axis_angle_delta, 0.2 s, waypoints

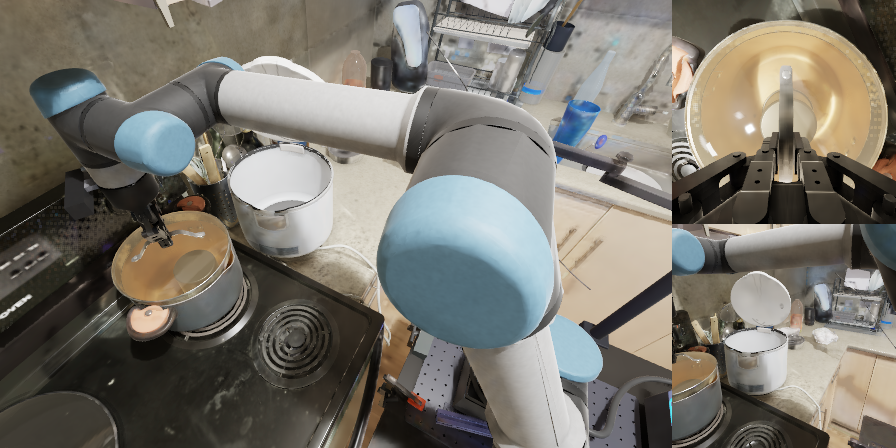R 700 163 412, 0 0 -100, 84 -54 0, 12. Camera 222 343 885, 32 -58 -75, -88 -48 0

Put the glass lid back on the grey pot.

position: 0.0 0.0 -0.4; rotation: -0.50 -0.82 -0.26 0.1; gripper: 0.0
